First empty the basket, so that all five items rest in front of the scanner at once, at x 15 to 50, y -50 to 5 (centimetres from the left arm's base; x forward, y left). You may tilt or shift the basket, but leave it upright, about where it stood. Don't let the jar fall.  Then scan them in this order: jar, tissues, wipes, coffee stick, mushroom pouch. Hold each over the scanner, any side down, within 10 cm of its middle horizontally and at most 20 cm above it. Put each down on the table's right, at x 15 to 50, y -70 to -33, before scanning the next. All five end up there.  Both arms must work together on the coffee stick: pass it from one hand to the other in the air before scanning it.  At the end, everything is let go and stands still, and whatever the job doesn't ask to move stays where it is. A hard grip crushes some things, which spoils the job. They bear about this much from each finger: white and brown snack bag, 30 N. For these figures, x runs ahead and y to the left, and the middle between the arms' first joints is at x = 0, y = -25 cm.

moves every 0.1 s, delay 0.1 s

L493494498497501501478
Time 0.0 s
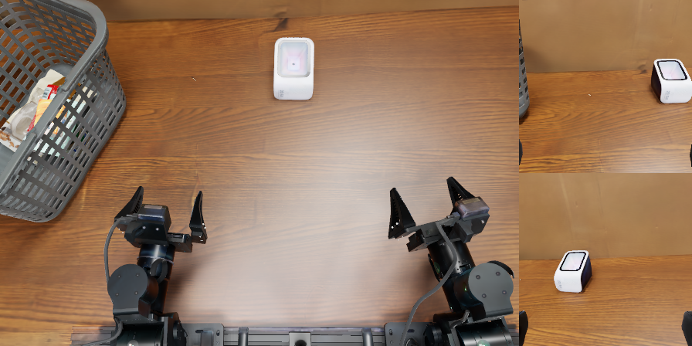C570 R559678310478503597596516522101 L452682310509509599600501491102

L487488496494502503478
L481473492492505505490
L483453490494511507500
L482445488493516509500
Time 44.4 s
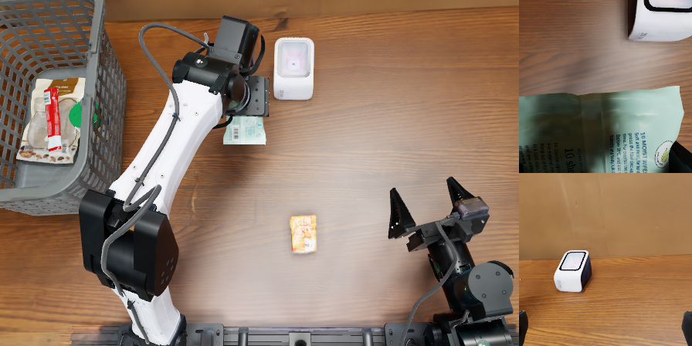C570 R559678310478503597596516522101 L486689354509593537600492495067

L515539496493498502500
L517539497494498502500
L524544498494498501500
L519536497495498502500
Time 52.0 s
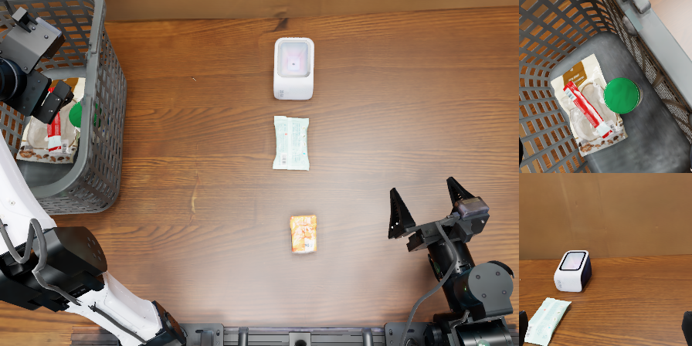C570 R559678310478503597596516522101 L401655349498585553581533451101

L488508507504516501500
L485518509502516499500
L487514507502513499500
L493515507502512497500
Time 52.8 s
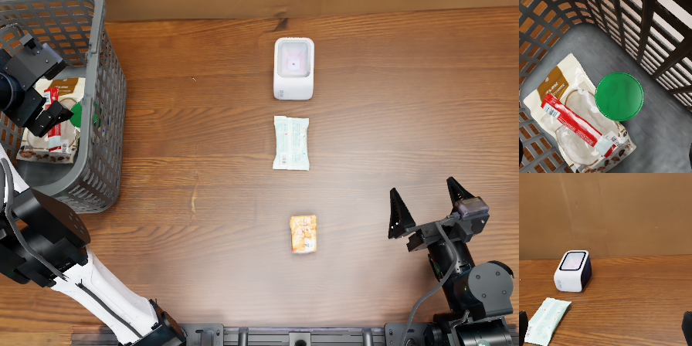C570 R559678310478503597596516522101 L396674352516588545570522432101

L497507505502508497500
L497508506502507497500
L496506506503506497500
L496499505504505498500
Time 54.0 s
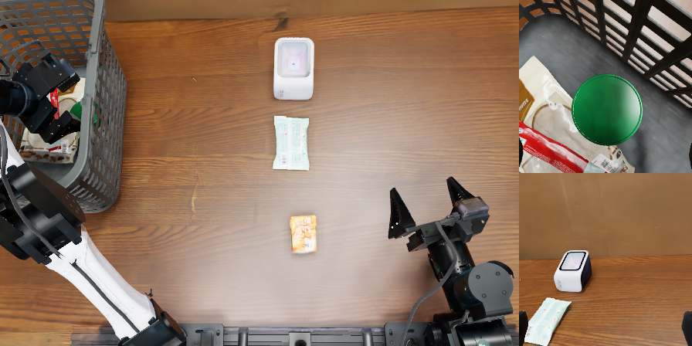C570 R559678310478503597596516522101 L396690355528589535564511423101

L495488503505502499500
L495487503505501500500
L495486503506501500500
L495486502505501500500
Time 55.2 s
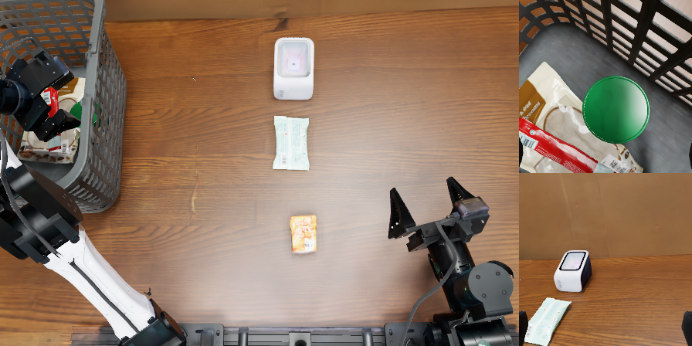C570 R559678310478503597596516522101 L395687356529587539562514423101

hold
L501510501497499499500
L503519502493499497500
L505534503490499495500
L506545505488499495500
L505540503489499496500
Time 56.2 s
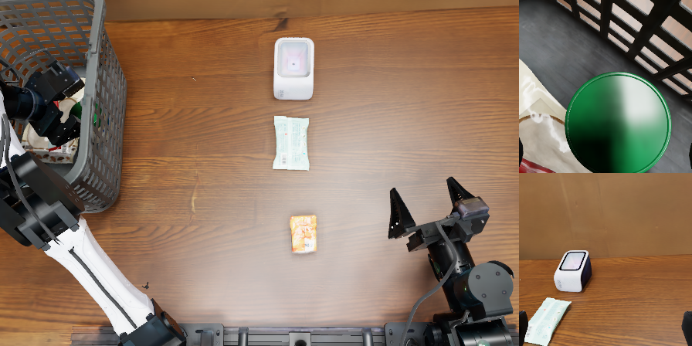C570 R559678310478503597596516522101 L395702357535589530563502423101

L510521499496499500500
L509518499496500500500
L509515498496500500500
L509514499497500501500
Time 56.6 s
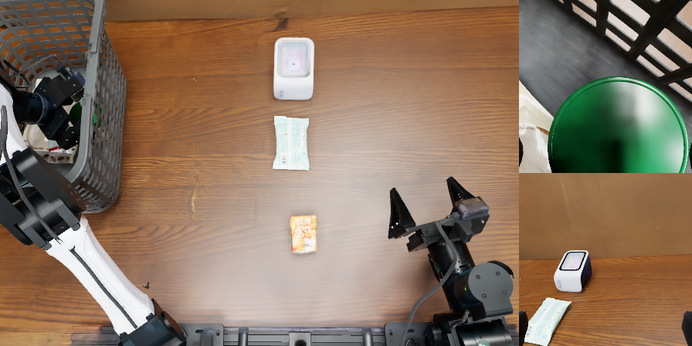C570 R559678310478503597596516522101 L396707358535589530563501423101

L509517498496499500500
L509515497496499500500
L508512498497499501500
L508510498496500501500
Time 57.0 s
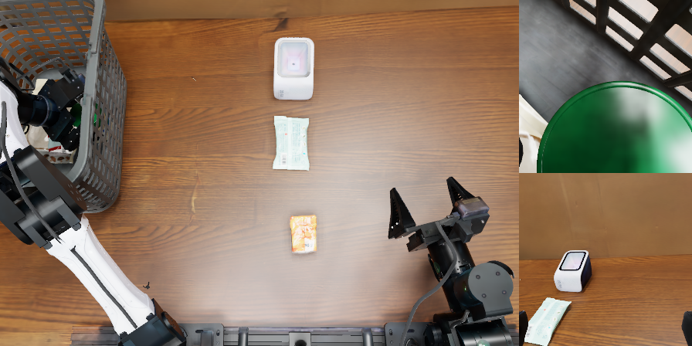C570 R559678310478503597596516522101 L396710358535589530563501423101

L508506497496500500500
L507504498497500501500
L505504499
L506504498
L506504498497500501500
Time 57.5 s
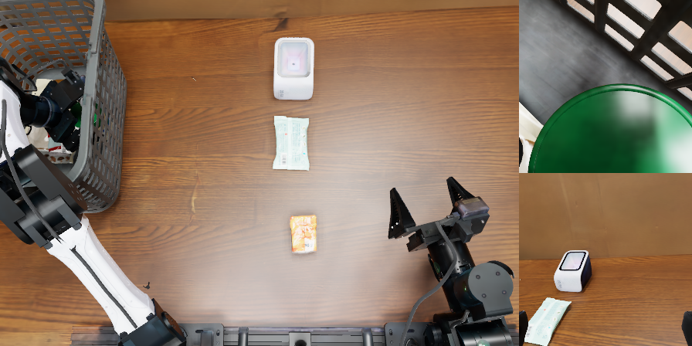C570 R559678310478503597596516522101 L397711358535589529563501423101

L506504497
L504502498
hold
L499496501
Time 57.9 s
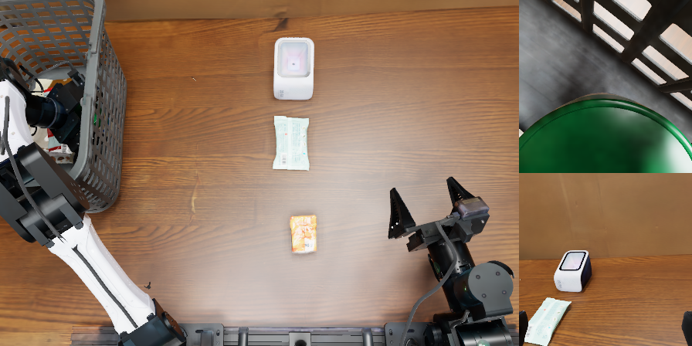C570 R559678310478503597596516522101 L399713357535590526563498422101

L499496501
L499496501
L500496501
L500496501
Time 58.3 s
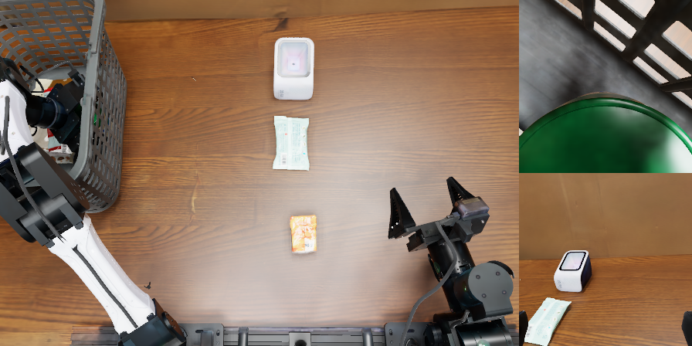C570 R559678310478503597596516522101 L399714357535590526563498423101

L499496501
L500496500
L500496501
L500497500
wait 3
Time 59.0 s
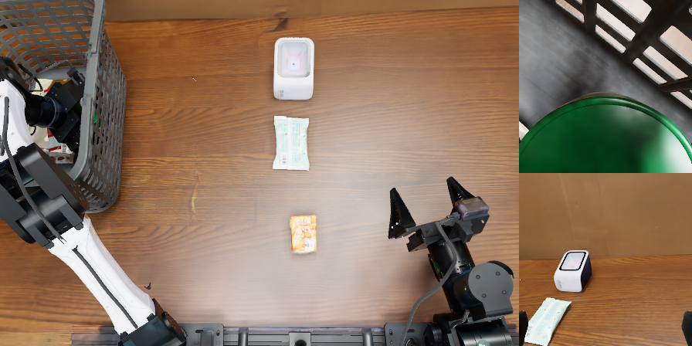C570 R559678310478503597596516522101 L399713357534590527563499423101

hold
L500500500500500499494
L500500500500500499494
L500500500500500499488
L500500501500500500488
L500500501500500500488
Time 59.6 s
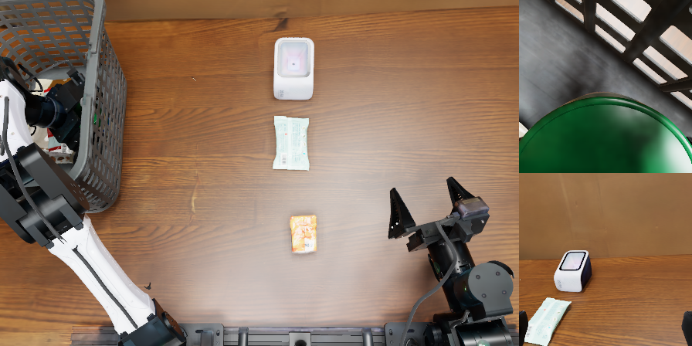C570 R559678310478503597596516522101 L399713357534590527563499423088

L500500500500500499488
L500500500500500499488
L499500501500500500488
L499500502501500500488
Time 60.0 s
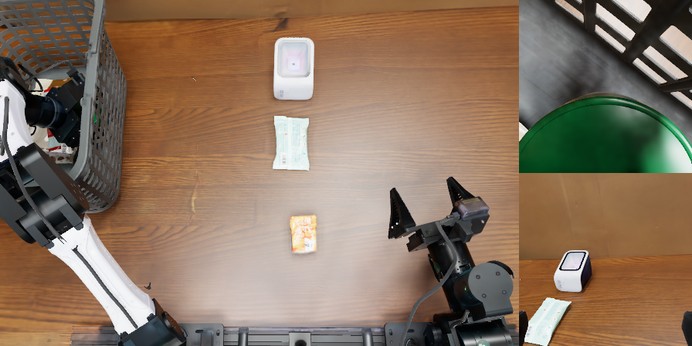C570 R559678310478503597596516522101 L399713357534590527563499423070

L499500502501500500488
L499500501500500500494
L500500501500500500494
L497490502501500500494
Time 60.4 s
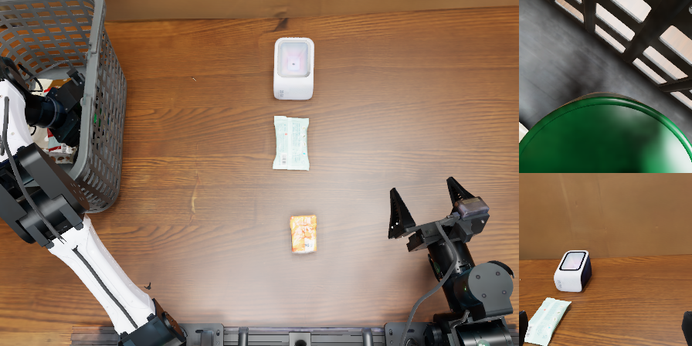C570 R559678310478503597596516522101 L399713358534590527563499423067

L496480501501500500504
L495467501502500501500
L495461500503499502500
L498451497507499506500
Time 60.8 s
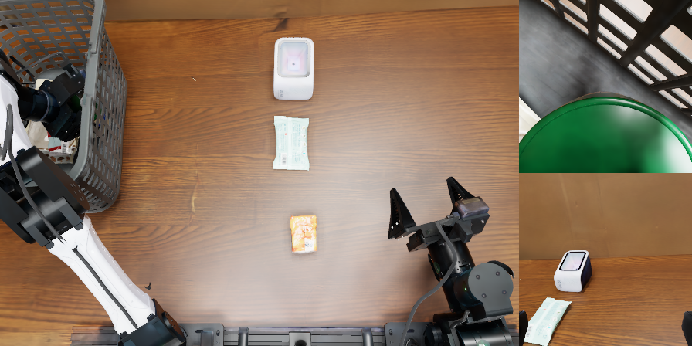C570 R559678310478503597596516522101 L398704358534590527563499423067

L501442494510498509500
L505429488513497511500
L505422486514496513500
L506425484513495513500
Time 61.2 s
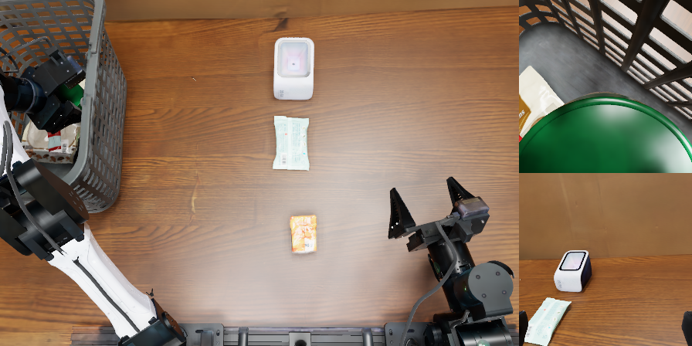C570 R559678310478503597596516522101 L399687356526589537564513424067

L506433484512494512500
L507439484511494512500
L508440485510494512500
L513440484510494511500
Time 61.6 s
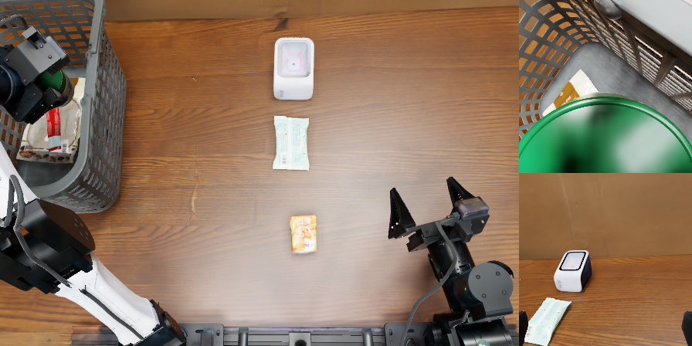C570 R559678310478503597596516522101 L400662352512584553563534431067

L517439483510494511500
L526449483508495508500
L532458483506496505500
L534469483503496502500
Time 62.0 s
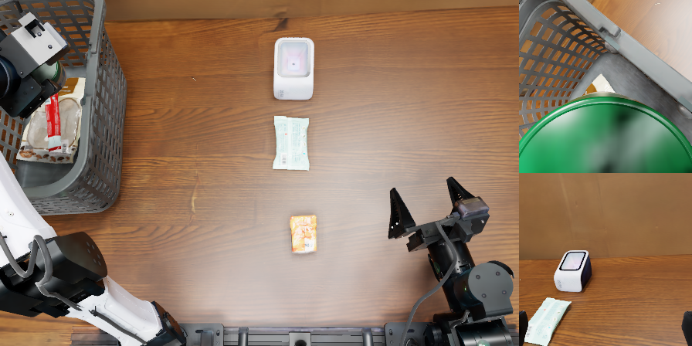C570 R559678310478503597596516522101 L407646348504579561561546436067

L536486484499496499500
L536498486497497497500
L538506485496497496500
L525507488496496497500
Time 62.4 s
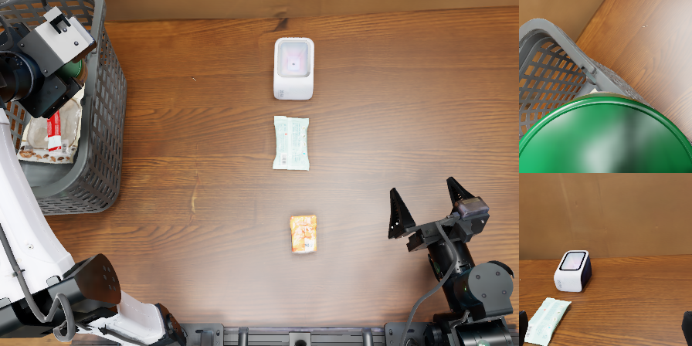C570 R559678310478503597596516522101 L421639344505578562560547436067

L524509489496496497500
L527513488495496497500
L535516487494497496500
L524510491497497498500
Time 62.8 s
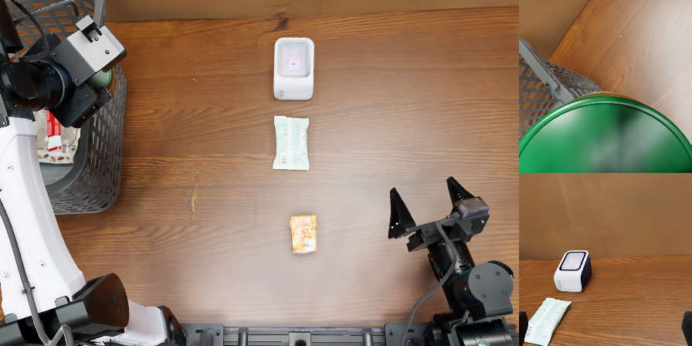C570 R559678310478503597596516522101 L432642340510581558562541433067

L522512492497496498500
L524517491496496498500
L532523489495497497500
L521517492496496499500
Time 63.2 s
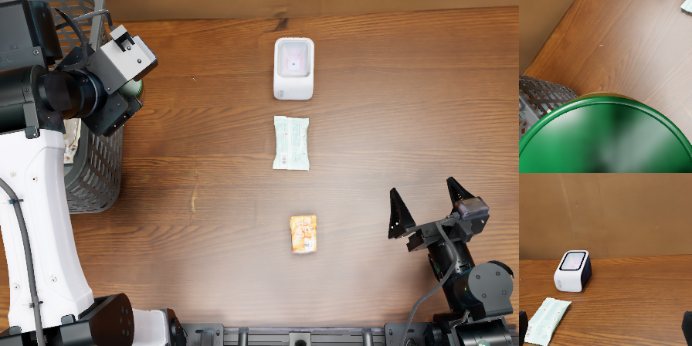C570 R559678310478503597596516522101 L443646338513582555562536430067

L520518492496495499500
L522522492497495499500
L529528490495496498500
L518521492496496499500
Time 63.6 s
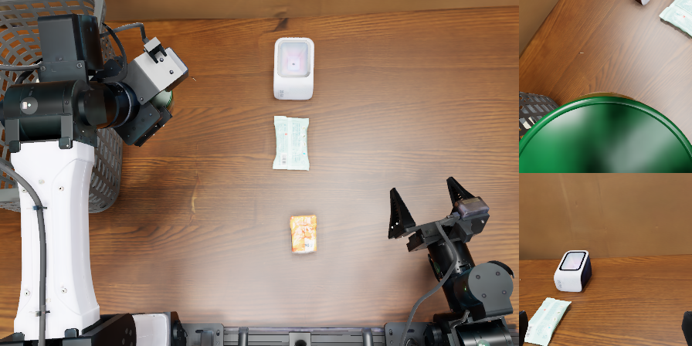C570 R559678310478503597596516522101 L453651335516584552562532429067

L517521493496495499500
L520523493497496500500
L528528491496497499500
L518521493496496500500
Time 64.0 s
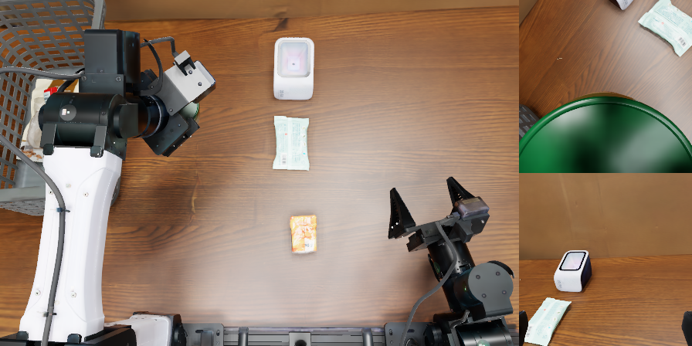C570 R559678310478503597596516522101 L462658333519585548562527427067

L517522493496495500500
L520524493497495500500
L527531491495496499500
L517523492496496500500
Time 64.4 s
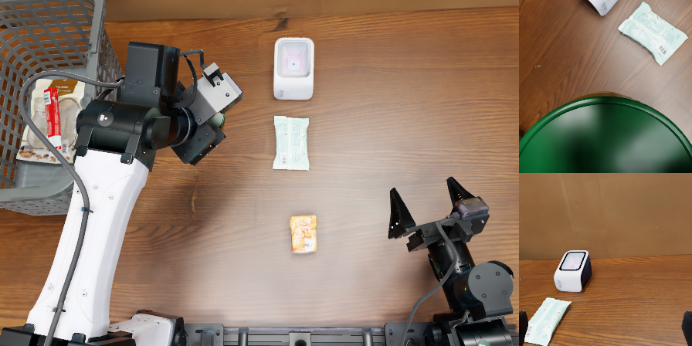C570 R559678310478503597596516522101 L471665331522587545562523425067

L516522493496495500500
L520525494497496500500
L527531492496497499500
L517526493496496500500
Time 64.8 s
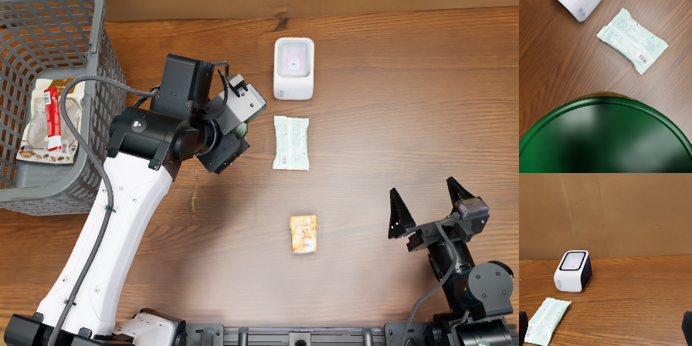C570 R559678310478503597596516522101 L480670329525587542562519424067

L517527494495495500500
L521530495495496500500
L528536493494497500500
L517533494493496502500
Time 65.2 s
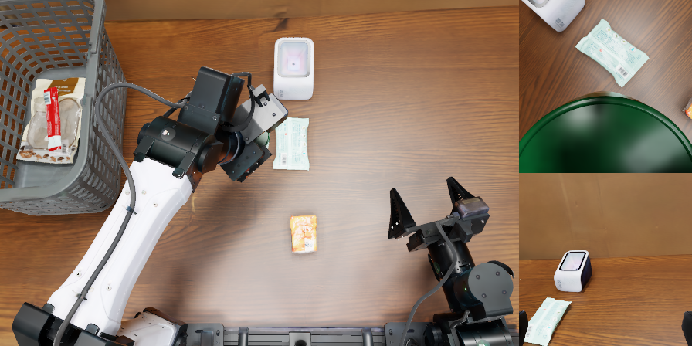C570 R559678310478503597596516522101 L489675327528587541562515423067

L517535494493496502500
L520535495494496501500
L527540493493497501500
L517534493493496502500
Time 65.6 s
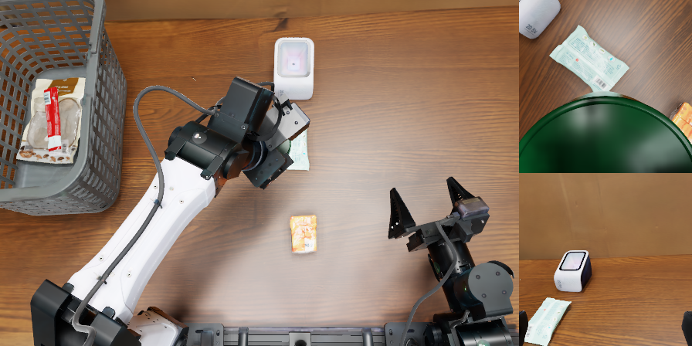C570 R559678310478503597596516522101 L498682325531588537562511422067

L517534493494496502500
L521534494495496501500
L527540492494497501500
L516536492494497503500
